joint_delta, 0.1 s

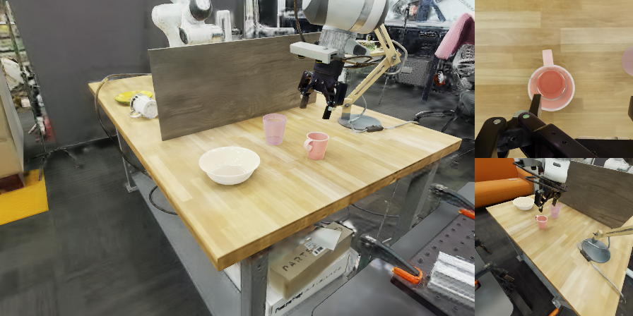R joints -8 19 -4 -127 27 143 59, 544 -85 124, 6 24 -97, 100 -8 4, 88. Camera 13 547 421, 72 -50 -48, -58 -82 -2

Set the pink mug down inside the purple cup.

R531480479470419513527501
